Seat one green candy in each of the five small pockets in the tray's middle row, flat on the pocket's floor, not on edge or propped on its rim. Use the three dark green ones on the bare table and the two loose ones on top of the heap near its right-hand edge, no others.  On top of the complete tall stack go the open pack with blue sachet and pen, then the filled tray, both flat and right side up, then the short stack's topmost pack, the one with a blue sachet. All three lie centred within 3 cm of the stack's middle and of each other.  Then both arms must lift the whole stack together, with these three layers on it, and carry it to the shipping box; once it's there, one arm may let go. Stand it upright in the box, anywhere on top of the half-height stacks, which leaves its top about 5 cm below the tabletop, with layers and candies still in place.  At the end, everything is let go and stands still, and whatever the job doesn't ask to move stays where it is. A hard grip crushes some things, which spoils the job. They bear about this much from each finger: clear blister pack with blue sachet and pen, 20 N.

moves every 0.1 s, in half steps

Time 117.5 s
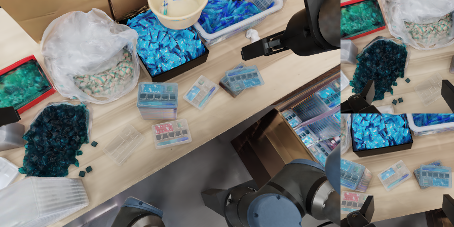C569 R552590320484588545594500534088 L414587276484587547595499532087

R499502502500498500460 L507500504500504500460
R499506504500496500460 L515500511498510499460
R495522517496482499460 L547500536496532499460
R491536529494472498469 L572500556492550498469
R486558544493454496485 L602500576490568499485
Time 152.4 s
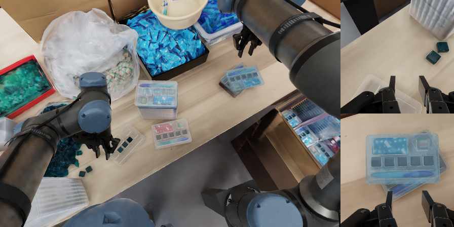C569 R578661374506596473403500477040 L433681270484580442404500527033

L421498446485600508500
L427496452486594510500
L433498454487588508500
L453500470491560508500
L472504483494536505500
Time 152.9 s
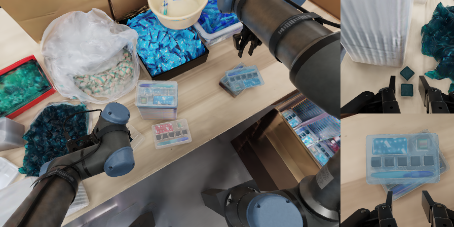C569 R578661374506596473403500477040 L418681260445572458439500580033

L489502496499512502500
L497502497
hold
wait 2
L500504500
L500508500
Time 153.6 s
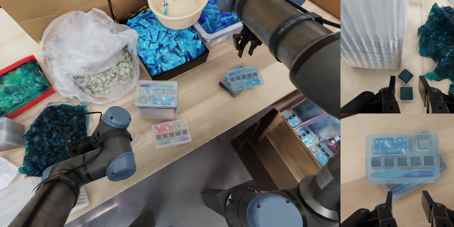C569 R578661374506596473403500477040 L417682259443572460442500582033

L499516502
L501522503502500501500
L502528501
L500528500
L500522500
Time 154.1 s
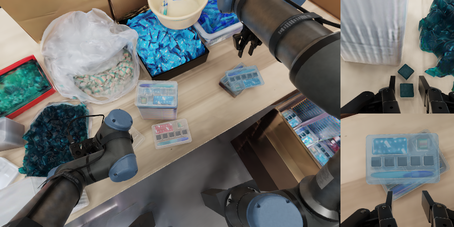C569 R578661374506596473403500477040 L418686260443572461442499582033

L500514500
L500506500500500500478
L500504500500500500478
L500502500500500500479
L500502500500500500493
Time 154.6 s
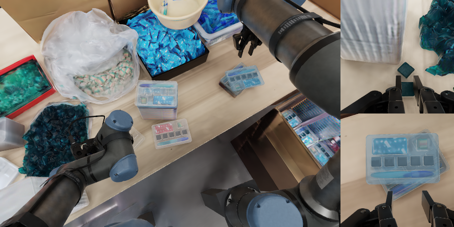C569 R578661374506596473403500477040 L417688260443572461442499582018

L500502500500500500493
L500502500500500500493
L500482500
L502462501
L505456504500490500490
L510468507500480500490
L526486512500452500490
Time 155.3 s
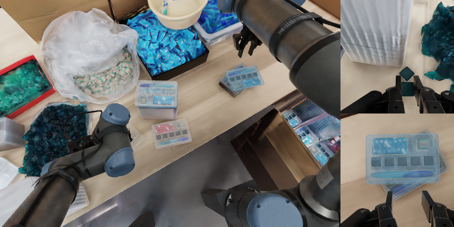C569 R578661374506596473403500477040 L419682260447572455435500576018

L536494518500432500490
L545498523500412500490
L548500521500410500490
L549500524500406500490
L549500524500408500490
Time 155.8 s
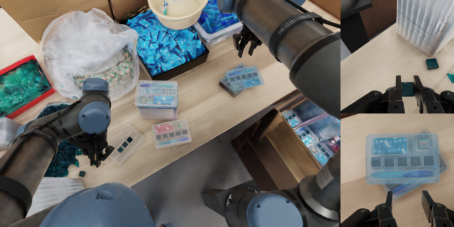C569 R578661374506596473403500477040 L430682265487572432402500519018

L547500525500408500490
L549500526500408500490
L549500526500408500490
L548500528500406500490
L544500526500414500500
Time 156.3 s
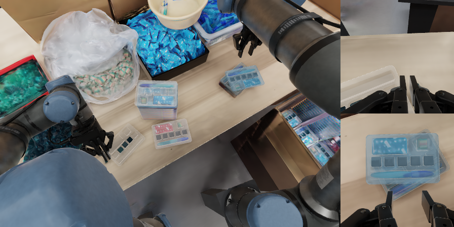C569 R578661374506596473403500477040 L441682270536572441414500448008

L538498525500422500500
L527498515500450500500
L500500500500500500500
L500500500500500500500
hold
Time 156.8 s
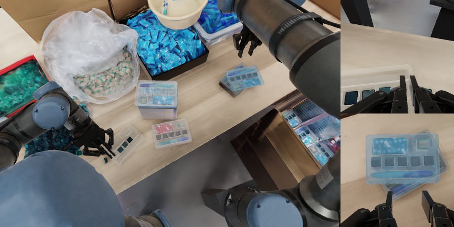C569 R578661374506596473403500477040 L444682272549572451429500429008

L507500504500484500500
hold
hold
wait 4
L495500496500506500525
L490500493501510503525
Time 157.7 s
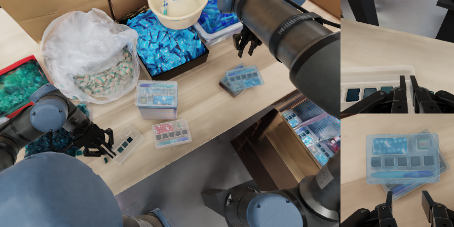C569 R578661374506596473403500477040 L444682272550572452431500428015

L472502481505530504525
L458504472508544507512
L455504469508550507500
L460504473508542507500
L478506485505526504500
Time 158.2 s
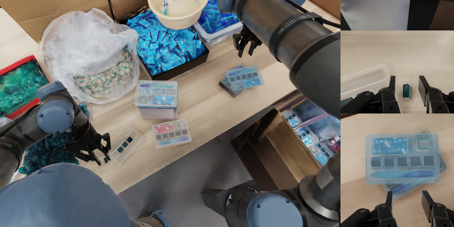C569 R578661374506596473403500477040 L436683267531577444412500452033

L490508493503512503500
L501514498
L501520498
L501516498
L500510500
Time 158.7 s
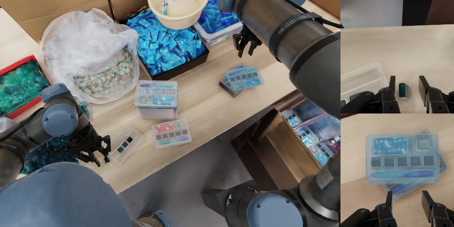C569 R578661374506596473403500477040 L435685266528578444411500455033

L495504496
L491504495
L484500491
L482498490
L484496491
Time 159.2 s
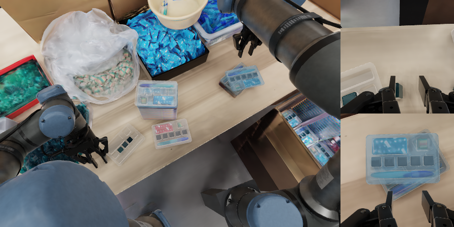C569 R578661374506596473403500477040 L433685265528578444411500455033

L489496495
L497496497
hold
L505496504
L510496507
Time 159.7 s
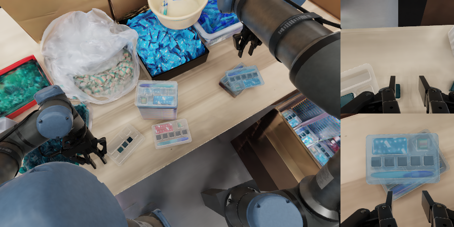C569 R578661374506596473403500477040 L432685265528578444411500455033

L510496507
L508496507
L503498503
hold
hold
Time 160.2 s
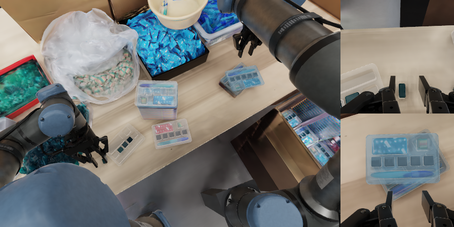C569 R578661374506596473403500477040 L433684266528578444411500455033

hold
L500502500
L500504500
L500508500499500497500
L502512501
L500510500
L496506499
L489502495
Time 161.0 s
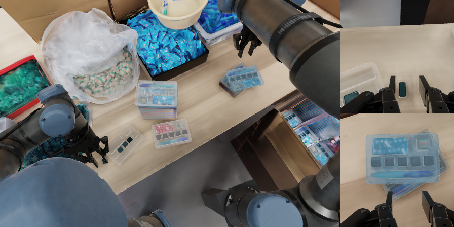C569 R578661374506596473403500477040 L433686266529577444411500455033

L484502491
L481500488
L480498490
L486496491
L491496495
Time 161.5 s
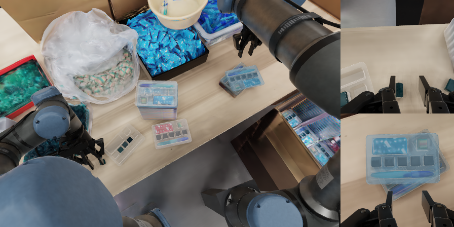C569 R578661374506596473403500477040 L429685264529577444411500455033

L496496499
L500498500
L507496504
L512496508
L512494508
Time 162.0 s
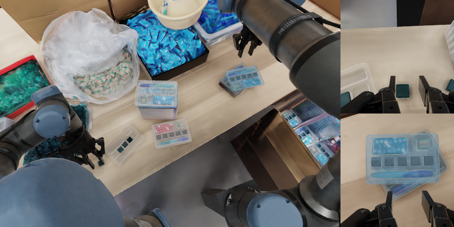C569 R578661374506596473403500477040 L430685264529577443411500455033

L508496507
L505498504
hold
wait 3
L500504500
L501506498
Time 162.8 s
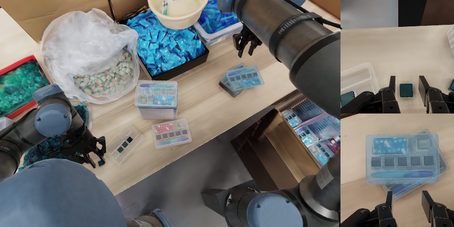C569 R578661374506596473403500477040 L431685265529577444411500455033

L501514498502498501500
L501518496
L501520498
L501520498
L500514500
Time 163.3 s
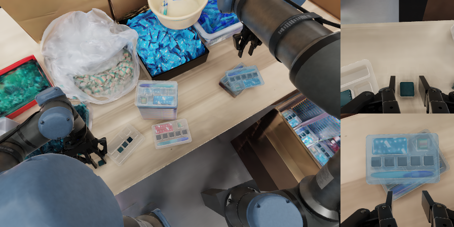C569 R578661374506596473403500477040 L431688265529578444411500454033

L501510498
L501504498500500500478
L500504500500500500478
L500502500500500500478
L500502500500500500493
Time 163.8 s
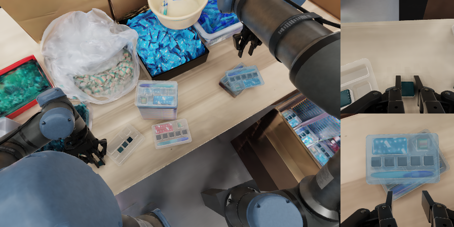C569 R578661374506596473403500477040 L432689265529578444411500454019

L500502500500500500493
L500502500500500500493
L500478500
L502454501
L537452522499470502490
L572472544499444502490
L581492549500436500490
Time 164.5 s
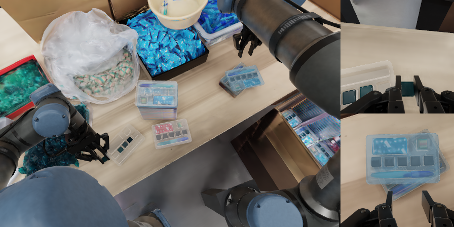C569 R578661374506596473403500477040 L437683268537578449420500440019

L565496539500450500490
L534500519500472500490
L512498508500488500490
hold
hold
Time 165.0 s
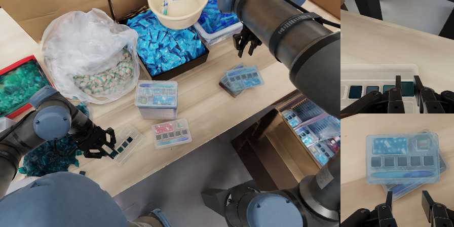C569 R578661374506596473403500477040 L446682273548578459435500424019

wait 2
L500502500
L500506500
L500510500
L501514498
L501518498
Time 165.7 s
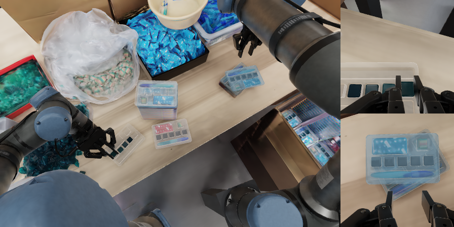C569 R578661374506596473403500477040 L445683273547578459435500424019

L501520498
L503518499
L503512499
L503506499500500500515
L501504498500500500515
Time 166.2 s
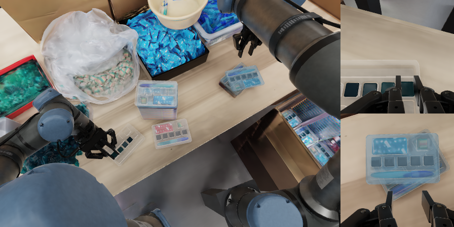C569 R578661374506596473403500477040 L445686273547578459435500424022

L501502498500500500515
L500502500500500500507
hold
hold
L501478498
L499454497498502499500
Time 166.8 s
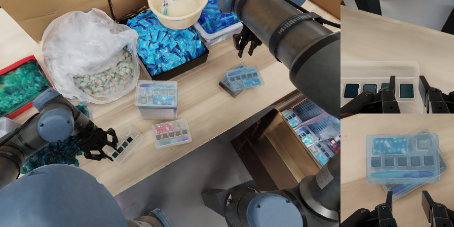C569 R578661374506596473403500477040 L446686273547578459435500424033

L480436490497518497500
L462438482495534496500
L432460462492560493500
L412482452488576492500
L398498443482590490500
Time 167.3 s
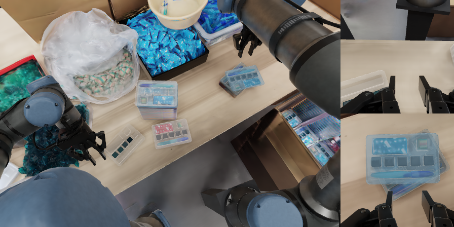C569 R578661374506596473403500477040 L433675265530573438411499455033

L396498444482592492500
L404504447482584497500
L410512453484576499500
L443534469487550500500
L466548483492532500500
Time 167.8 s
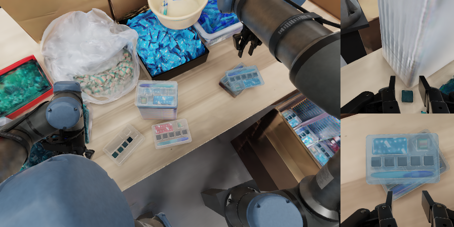C569 R578661374506596473403500477040 L414677255492563423400499510033

L491538495498510499500
L497516497
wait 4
L500504500
L500508500497500501500
L500516500
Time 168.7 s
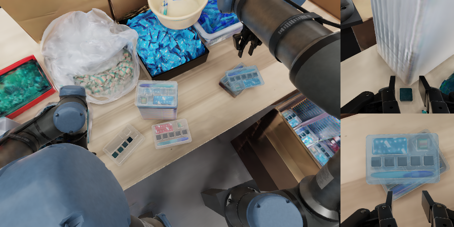C569 R578661374506596473403500477040 L413683255489562423401500514033

L500522500496500501500
L499528502
L502532501
L499524502
L502516501
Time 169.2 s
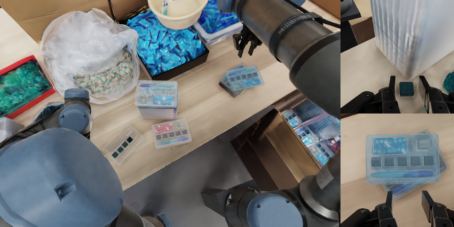C569 R578661374506596473403500477040 L413688255489561422401500514033

L500506500498500499478
L500504500498500499478
L500502500498500499478
L500500500500502500493
L500500500500502500493
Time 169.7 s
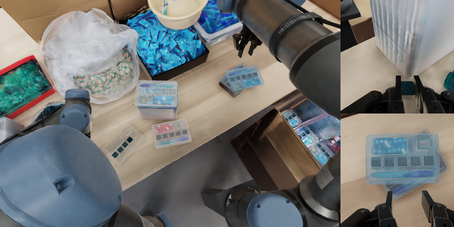C569 R578661374506596473403500477040 L413689255489561421401500514019

L500500500500500500493
hold
hold
hold
hold
L500476500
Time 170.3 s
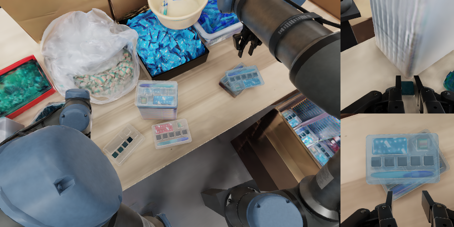C569 R578661374506596473403500477040 L413688255489561421401500514019

L502452501
L520452517500490500490
L539472531502478501490
L578492560502456501490
L601496578500442500490
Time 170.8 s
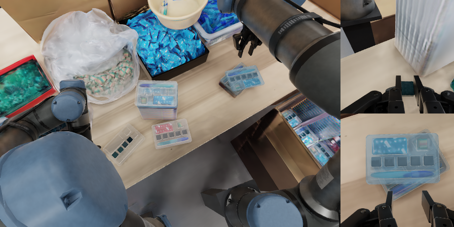C569 R578661374506596473403500477040 L422682262503561421400500496019

L623500595498432499490
L625500596500430500490
L627500596500430500490
L624498598500430500490
L617500593498434499490
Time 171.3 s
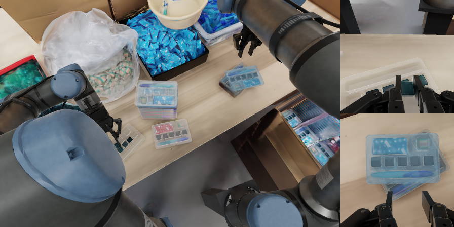C569 R578661374506596473403500477040 L447682281541561432414500449019

L609500587500438500490
L575500561500458500490
L545500537500474500490
L517498514500492500490
L507500504
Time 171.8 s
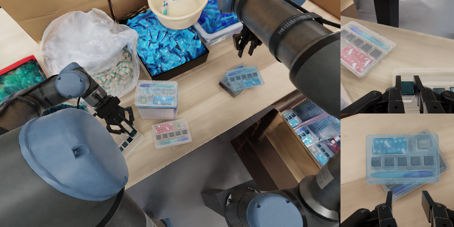C569 R578661374506596473403500477040 L463682294560561448435500424019

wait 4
L502500501
L502504501
L502508501
L500512500
L501516498
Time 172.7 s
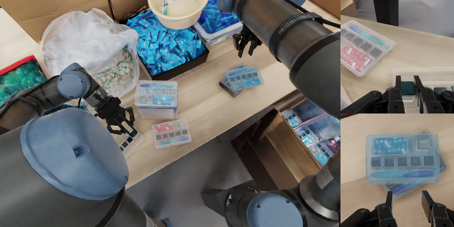C569 R578661374506596473403500477040 L463683294560561448434500425019

L501520498
L501516498
L500512500
L500506500499498502515
L500504500499498502515
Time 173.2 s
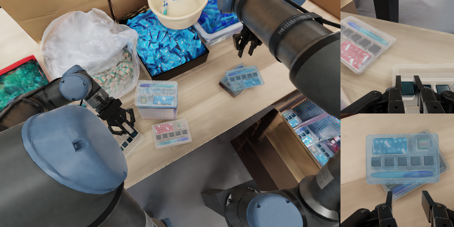C569 R578661374506596473403500477040 L463686294560561448434500424022

L501502498500498500515
L500500500500500500507
hold
hold
hold
